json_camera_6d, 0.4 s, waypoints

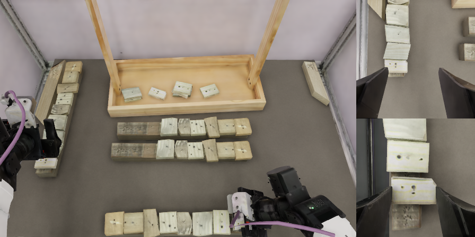R 174 276 764, -70 33 64, -1 -89 45, 65. L -373 63 753, -1 -33 94, 100 -1 1, 80. Camera 875, -1 -51 -86
{"right": {"position": [0.174, 0.276, 0.764], "rotation": [-0.719, -0.311, -0.622, -0.007, -0.891, 0.454], "gripper": 0.065}, "left": {"position": [-0.373, 0.063, 0.753], "rotation": [-0.011, -0.944, -0.330, 1.000, -0.014, 0.006], "gripper": 0.080}}

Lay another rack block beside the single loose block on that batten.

{"right": {"position": [0.169, 0.288, 0.768], "rotation": [-0.709, -0.344, -0.616, -0.016, -0.865, 0.502], "gripper": 0.023}, "left": {"position": [-0.373, 0.063, 0.753], "rotation": [-0.011, -0.944, -0.330, 1.000, -0.014, 0.006], "gripper": 0.080}}
